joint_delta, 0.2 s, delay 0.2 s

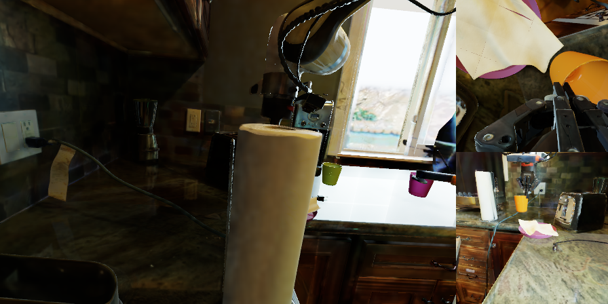R joints 17 -6 -2 -135 6 129 -28, 462 135 165, -5 7 -100, -62 78 8, 4. Camera 97 552 309, 77 -59 -22, -59 -80 8

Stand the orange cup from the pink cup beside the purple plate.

R522576524557522512517496
